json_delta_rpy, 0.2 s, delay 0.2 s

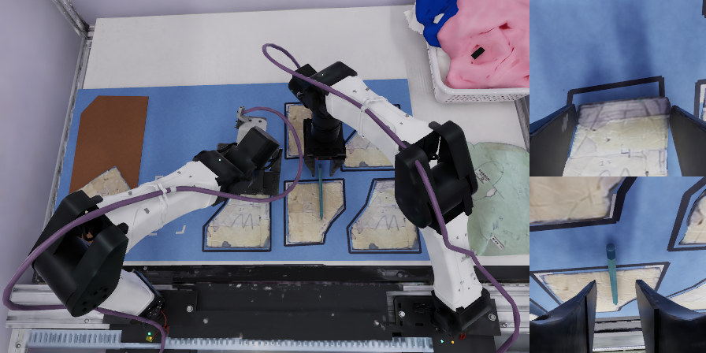R 307 -63 36, -13 -1 -99, 0 -100 1, 34. L 277 96 33, 45 -6 -89, -10 -99 2, 82. Camera 4 6 849, 33 7 -94, 3 -100 -7

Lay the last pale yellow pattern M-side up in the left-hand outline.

{"left": {"position": {"x": -0.5, "y": 0.0, "z": -0.4}, "rotation": {"roll": -0.2, "pitch": -0.2, "yaw": 0.0}, "grip": 0.81}}
